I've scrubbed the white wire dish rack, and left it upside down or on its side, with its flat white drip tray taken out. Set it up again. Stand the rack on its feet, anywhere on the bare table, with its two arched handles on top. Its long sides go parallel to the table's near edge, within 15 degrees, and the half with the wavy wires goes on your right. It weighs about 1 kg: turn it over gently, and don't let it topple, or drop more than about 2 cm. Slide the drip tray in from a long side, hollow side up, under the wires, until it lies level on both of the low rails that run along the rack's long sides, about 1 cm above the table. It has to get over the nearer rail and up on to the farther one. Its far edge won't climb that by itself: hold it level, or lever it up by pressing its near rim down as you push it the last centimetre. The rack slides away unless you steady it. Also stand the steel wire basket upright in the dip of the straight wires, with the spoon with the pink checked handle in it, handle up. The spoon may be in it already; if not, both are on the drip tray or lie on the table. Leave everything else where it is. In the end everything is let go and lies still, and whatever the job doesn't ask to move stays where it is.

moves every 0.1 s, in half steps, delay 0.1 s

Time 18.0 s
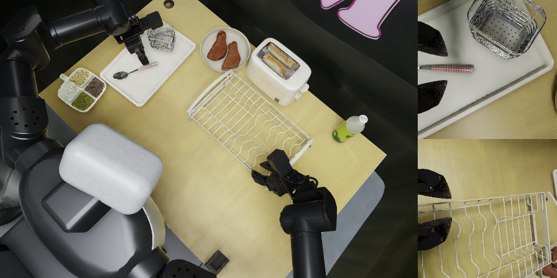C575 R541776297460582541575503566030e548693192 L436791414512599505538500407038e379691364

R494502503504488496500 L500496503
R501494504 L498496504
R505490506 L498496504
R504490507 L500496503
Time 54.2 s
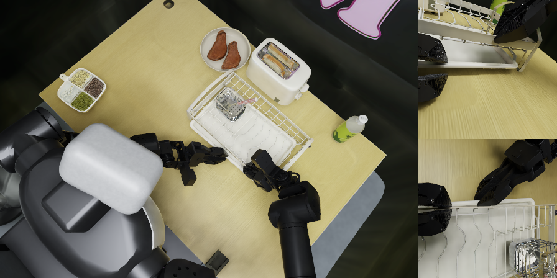C575 R533789301460582540570500571003e547700198 L518804313585553504455576453016e381743304

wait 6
L503500503500500500494
L504500504500500500494
L501500504500500500486
L500500503500500500487
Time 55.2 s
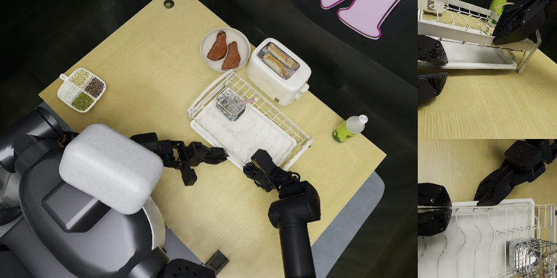C575 R533789301460582540570500571003e547700198 L519803313585552504455576453013e381743304

L500502503500500500488
L500502503500500500488
hold
L500502503503500497490
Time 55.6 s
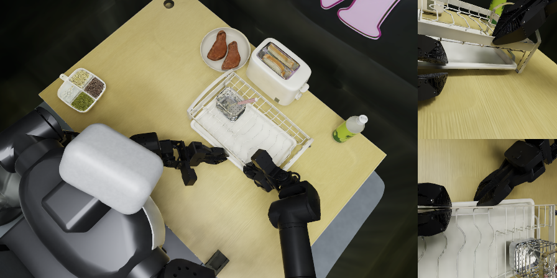C575 R533789301460582540570500571003e547700198 L519803313585552504455576453013e381743304

L500502503504500496490
L501502501506500495490
L501502499507500493490
L502502496506500495490
